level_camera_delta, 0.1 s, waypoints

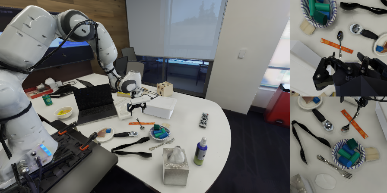R -82 558 782, 0 100 -2, -94 -1 -35, 88. Camera 671, -2 46 89, 100 4 0

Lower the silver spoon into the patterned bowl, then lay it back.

R510520512502498501500
